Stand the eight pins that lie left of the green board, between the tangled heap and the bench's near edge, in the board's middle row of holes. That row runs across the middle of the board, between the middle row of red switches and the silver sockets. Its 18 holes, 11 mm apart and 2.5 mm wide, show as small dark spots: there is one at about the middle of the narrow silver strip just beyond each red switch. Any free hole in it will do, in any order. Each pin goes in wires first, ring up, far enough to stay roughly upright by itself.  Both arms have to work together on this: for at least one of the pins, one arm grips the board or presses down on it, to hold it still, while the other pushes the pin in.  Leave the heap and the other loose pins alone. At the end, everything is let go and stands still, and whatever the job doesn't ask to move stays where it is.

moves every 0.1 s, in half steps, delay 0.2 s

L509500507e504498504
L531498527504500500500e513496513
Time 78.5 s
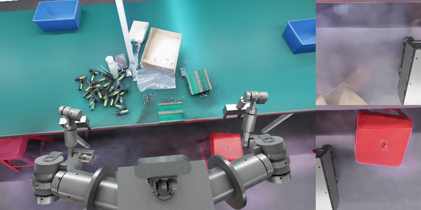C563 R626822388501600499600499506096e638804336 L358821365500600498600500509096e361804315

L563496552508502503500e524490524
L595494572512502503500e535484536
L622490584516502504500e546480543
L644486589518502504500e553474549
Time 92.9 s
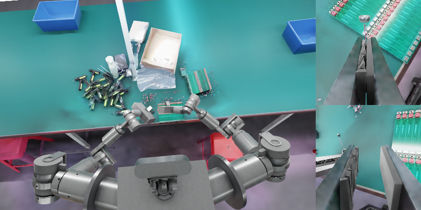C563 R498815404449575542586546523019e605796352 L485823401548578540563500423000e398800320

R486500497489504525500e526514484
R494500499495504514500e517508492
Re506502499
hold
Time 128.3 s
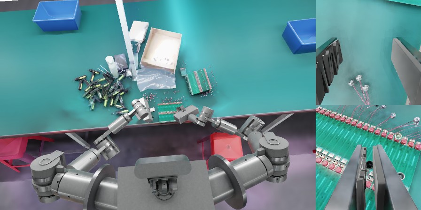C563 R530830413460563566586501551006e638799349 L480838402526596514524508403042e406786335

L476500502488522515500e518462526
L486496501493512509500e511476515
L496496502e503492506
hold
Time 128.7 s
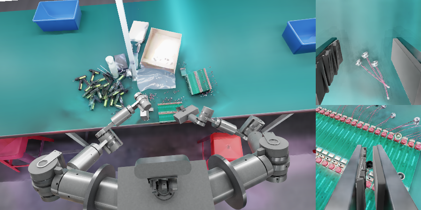C563 R530830413460563566586501551006e638799349 L474839402514599501503500400042e411777342

hold
hold
hold
R500500502 L498502500500500498472
L498506500500500498472
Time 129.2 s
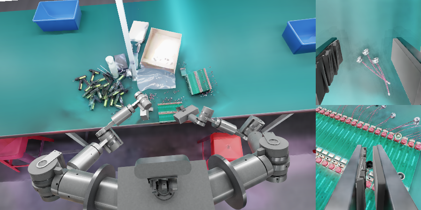C563 R530830413460563566586501551006e638799349 L474839402513599500502500400042e411776343

R500500500500500498500 L498508500500500498490
R500502500 L498506502
L498506502500500498500
R500502500 L498506500
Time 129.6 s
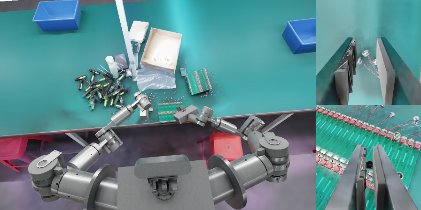C563 R530830413460563566586501551006e638799349 L474840402515599501502500400016e410777342

R500504500 L498508500500500498500
L498506502e483504504
L498504500500500498500e485500507
L496504502
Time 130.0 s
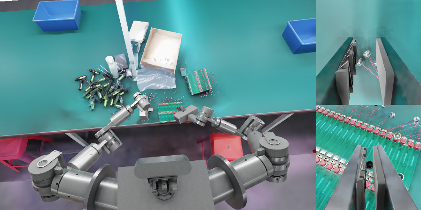C563 R530830413460563566586501551006e638799349 L474841402516599501502500400015e409778342

R500504500 L498506500
R500504500e501506490 L500504500
L500504500
R500504500 L500504500
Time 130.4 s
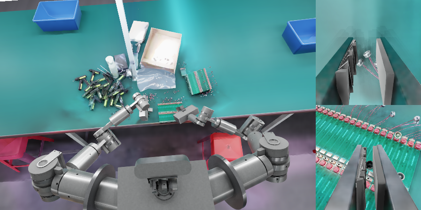C563 R530831413460563566586501551006e638799349 L474842403517599501502501400015e407778343

L498506500
R500504500 L500504500
R500506500 L500502500
R500506500 L500502500
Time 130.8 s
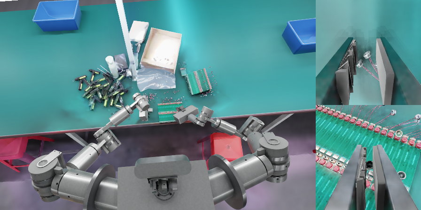C563 R530831413460563566586501551006e638799348 L473843403517599501502501400015e407778343

R500506500
R500506500 L500502500
hold
hold
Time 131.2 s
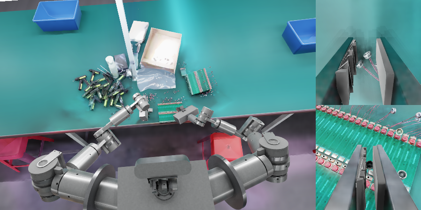C563 R530832413460563566586501551006e638799347 L473843403517599501502501400015e407778342

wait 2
R500504500 L500504500
R500506500 L500506500
R500504500
hold
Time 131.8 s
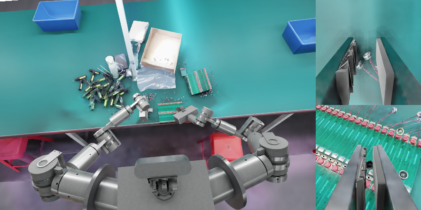C563 R530832413460563567586501551006e638800347 L474844403517599501502501400015e407778342

R502502500500498500514
R502502500500498500506
hold
hold
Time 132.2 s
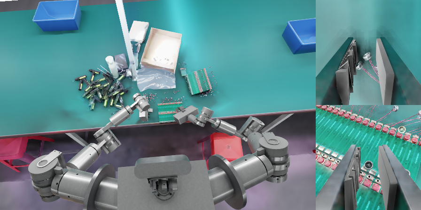C563 R530833413460563566586501551015e638800347 L474844403517599501502500400015e408779342

L500500500500500500495
L500500500500500500495
L500500500500500500495
L500500500500500500495
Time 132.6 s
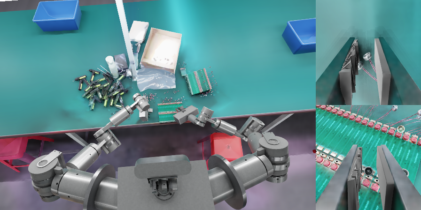C563 R530833413460563566586501551013e639800347 L474844403517599501502500400012e408779342

L500500500500500500495
L500500500500500500495
L500500500500500500495
L500500500500500500495
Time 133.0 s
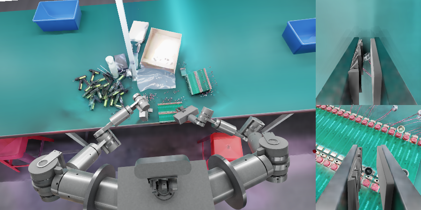C563 R530833413460563566586501551013e639800347 L474844403517599501502500400006e408779342

L500500500500500500507
R500488500 L500496500
R500478500 L500494500
R498474500500500500505 L509496507
R498474500500500500505 L517496514
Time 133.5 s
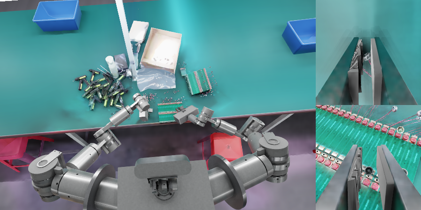C563 R530832413460564566586501551013e639799347 L473844402517599501502500400006e408778342

R500484500 L521496514
R500496500 L523498516
L521500514
L519498514
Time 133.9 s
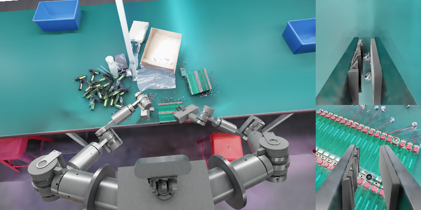C563 R530828413460564566586501552017e638799349 L477843405517599501502500400006e411775344

L513498509e511476511
Re497506492 L513500507e509478511
Re495508489 L511502511
L513500509
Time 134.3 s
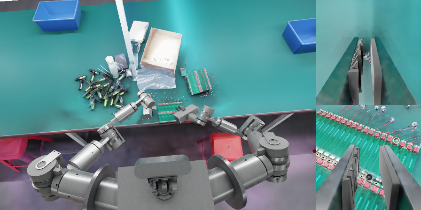C563 R530828413460563566586501552017e638799349 L481843407517598501502500400006e416770345

L507500507
L502498502500500500514
hold
L502500500500500500495
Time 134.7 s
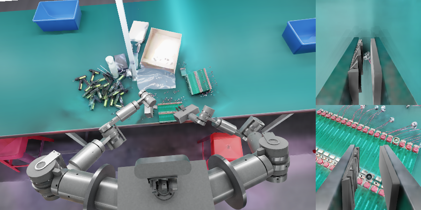C563 R530828413460564566586501552017e638799348 L483844409517599501502501400011e419766346

L500500500500498500493
hold
hold
hold
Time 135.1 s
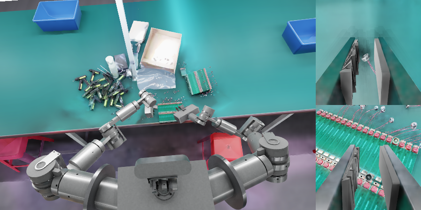C563 R530828413460564566586501551017e638799347 L483843409517599501502501400012e419766346

hold
L498500502500488504500
L496502502499474508500
L494500499499472508500
L490500497497472508500
L490500497497474508500
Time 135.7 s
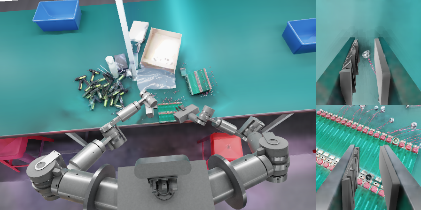C563 R530828413460563566586501551017e638799347 L482844409514599502512500401013e420766346

L492500497499478508500
L494500497499482506500e499490506
L494500497498486504500e497490508
L488500501500486504500
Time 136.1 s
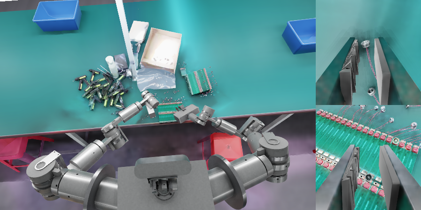C563 R530828413460563566586501551017e638799347 L480844408507600503533500406013e423765345

L494500495500486504500
L494500495498490504500
L496500498498492502500
Re497506492 L496500498500492502500
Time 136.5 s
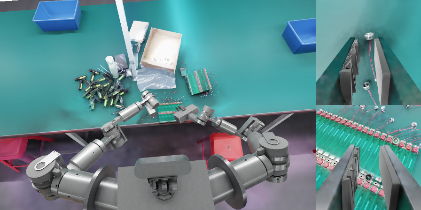C563 R530828413460563566586501551017e638799347 L478844408504600502542500409013e422764346

Re495506489 L496500496500492502500
L498500496498492502500
L496500498498492502500e499488506
L498498498500492502500e495492508
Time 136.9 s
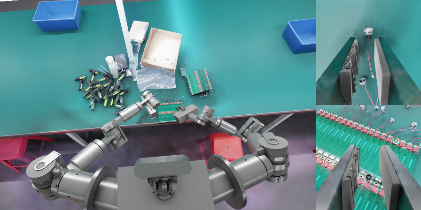C563 R530828413460563566586501551017e637800346 L478844407502600502547500412013e423763345

L494500499500492504500
L496500498498492502500
L498500498500494502500
L498502498
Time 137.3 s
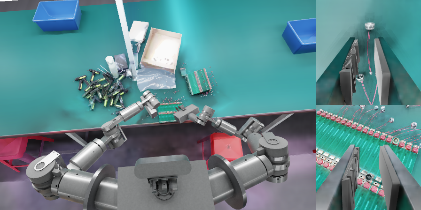C563 R530828413460564566586501551017e637800346 L477844407500600500553500415013e423762346

L500504498
hold
hold
hold
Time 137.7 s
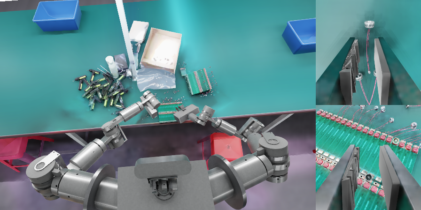C563 R530828413460564566586501551017e637800346 L476844406500600500555501416013e424762346

hold
L500500500500502500500
L502500500500506500500
L502502500
hold
L500502500
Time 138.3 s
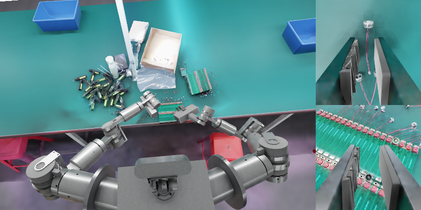C563 R530828413460563566586501551017e637800346 L476845406500600500553501415013e424762346

hold
hold
hold
L500500500500500500495
L500500500500500500495
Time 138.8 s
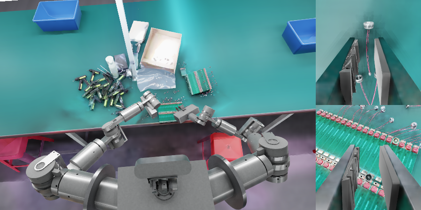C563 R530828413460563566586501551017e637800346 L476845406500600500553501415013e424761346

L500500498500500500495
L500500498500500500495
hold
hold
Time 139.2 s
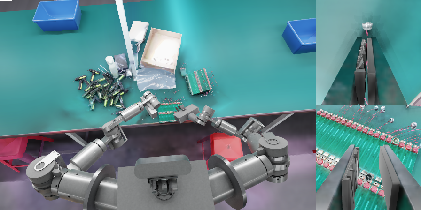C563 R530828413460563566586501551017e637800346 L477845406500600500553501415001e424762346

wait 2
L500488500
L500476500
L500472502e482488518
L500472502e482486518
L496482504
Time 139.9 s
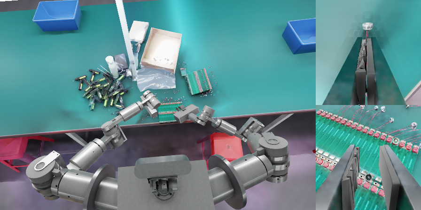C563 R530828413460563566586501551017e637800346 L477842406500600500553500415001e423761347

L500482500
L500474500
L502472502
L502472502
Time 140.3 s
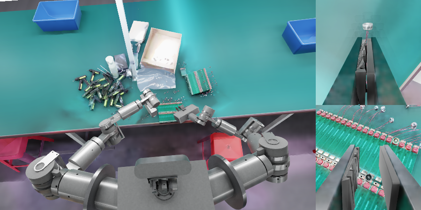C563 R530828413460563566586501551017e637800346 L476837406499600500553501415001e420760349

L500482500
L500494500
hold
hold
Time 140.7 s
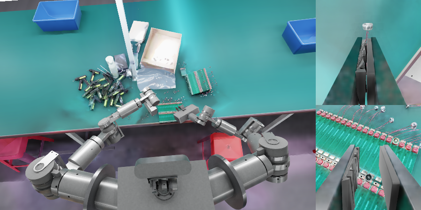C563 R530828413460563566586501551017e637800346 L477833406499600501553501415001e419758350

hold
L506504497500500498500e498506498
L519514488503504492500e491524491
L536522477507508487500e482550482
L549526471510508479500e475568471
L553520467513506473500e466582460
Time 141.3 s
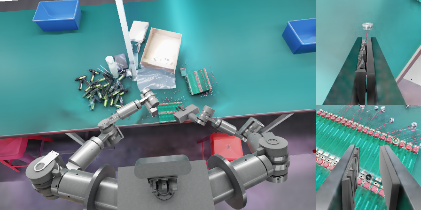C563 R530828413460563566586501551017e637800346 L480834404504600503551500414001e417763349

L549508471517502468500e461590450
L538490480520496464500e456592439
L517474488520492464500e456588433
L496462498521486466500e457580429
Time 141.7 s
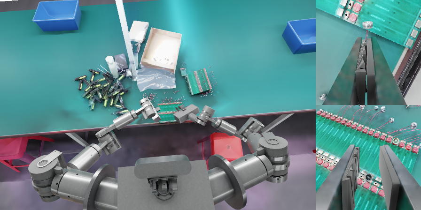C563 R530828413460563566586501551017e637800346 L491836399526596515548501412001e410780340

L477456508519482470500e459568432
L465456511516482476500e464554440
L463466510514484481500e471540451
L473480505509490489500e481524470
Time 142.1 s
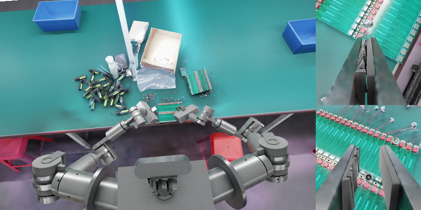C563 R530828413460563566586501551017e637800346 L491828400544584531556501417001e402795327

L488494501e493508489
hold
hold
hold
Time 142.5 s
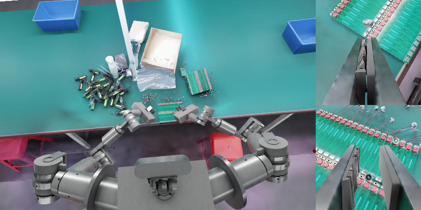C563 R530828413460563566586501551017e637800346 L485823401548578540563501422001e397800320

hold
R478496498491504511500e486500503
R421486486468512535500e451502507
R362464470442518561500e413502509
R335440460429520571500e397498508
R349428459431518564500e403494504
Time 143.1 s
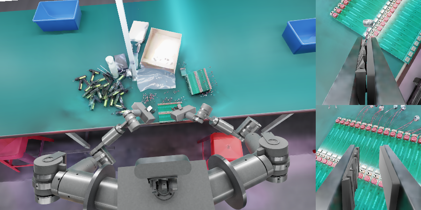C563 R518826410451566557586526544017e630801347 L485823401548578540563501422001e397800320

R400442470454512542500e434494501
R461474488482504516500e474496501
R494496499
hold
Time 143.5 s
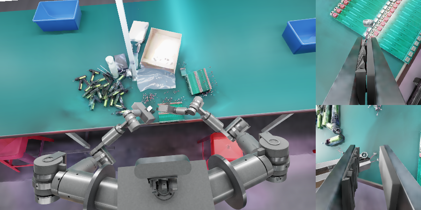C563 R492814403431563537571569515017e614800348 L485823401548578540563501422001e397800320

hold
hold
R489508505e492500499
R471526513e478498500
R469528511e476498500
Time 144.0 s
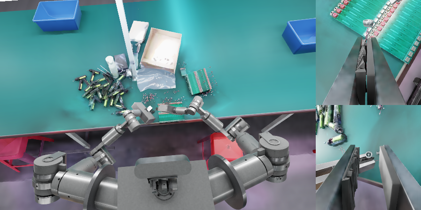C563 R492814403431562536570570514017e613800348 L485823401548578540563501422001e397800320

R485514505e488498499
R496502500
hold
hold
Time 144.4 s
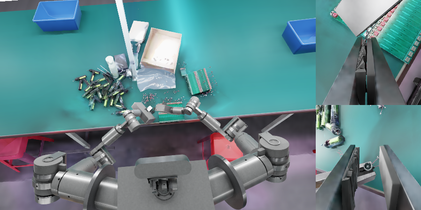C563 R487818406431562536570570514017e610799348 L485823401548578540563501422001e397800320

hold
R500500500500500500489
R500500500500500500489
hold
hold
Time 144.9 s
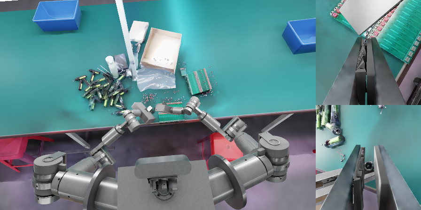C563 R487818405431562536570570514009e610799348 L485823401548578540563501422001e397800320

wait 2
R500500500500500500508 L500500500500500500540
L500500500500500500540
L500500500500500500520
hold
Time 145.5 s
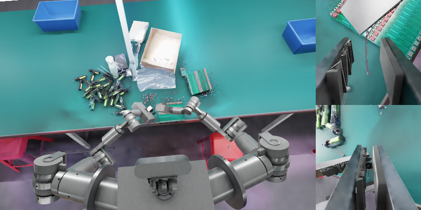C563 R487818405431562536570570514006e610799348 L485823401548578540563501422031e397800320

hold
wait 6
R516508506507498493500e508500503
R553528517529492473500e531498509
R597544532551486453500e557498514
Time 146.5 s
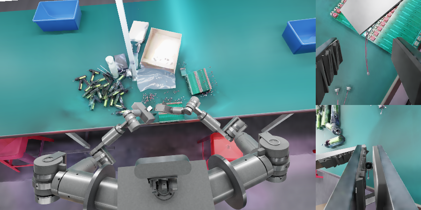C563 R488819406431563537571569515006e611799348 L485823401548578540563501422042e397800320

R627546541562484440500e575496515
R633534541562484438500e577492516
R613516533551486449500e567492511
R570506519531492469500e544494504
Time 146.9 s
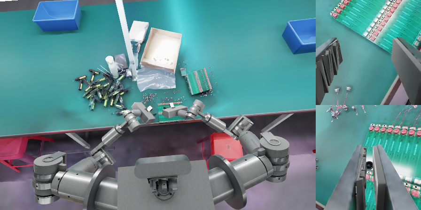C563 R506826411448567553585535539006e620799350 L485823401548578540563501422042e397800320

R529502507511496487500e518498502
R504500502
hold
hold
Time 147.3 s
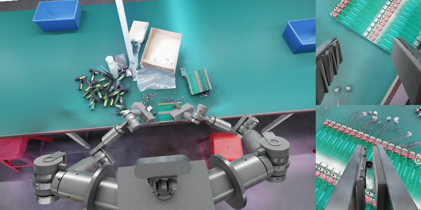C563 R522828416461564567586501550006e630798352 L485823401548578540563501422042e397800320

hold
R505502492e505504494
R512506477e515508487
R515510475498500502500e517508486
R507506489e509504493
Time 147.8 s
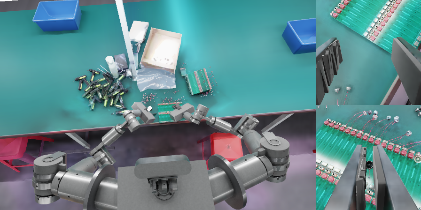C563 R522828416461563567586501550006e630798351 L485823401548578540563501422042e397800320

hold
hold
hold
hold
